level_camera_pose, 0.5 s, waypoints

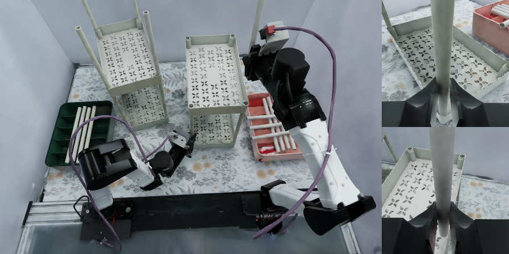R 159 506 522, -28 11 95, 96 2 28, 13. L -13 811 427, 52 -5 85, 85 0 -52, 15. Camera 929, -2 87 49, 100 2 0
R540626381472511595596502528013 L497703357552495585585500448015

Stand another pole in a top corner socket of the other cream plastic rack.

R534623386464499593593500536000 L497703357552495585585500448000
